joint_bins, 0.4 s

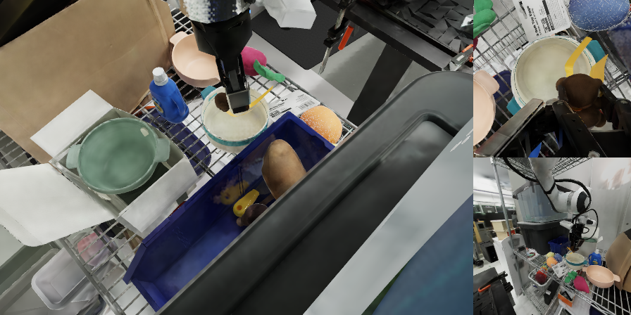R joints -22 56 24 -72 -15 121 30, 736 -39 128, -5 13 -99, 50 86 9, 34. Camera 938 208 546, -28 -35 -89, -76 65 -1

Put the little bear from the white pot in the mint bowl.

124 109 128 98 107 183 114 0
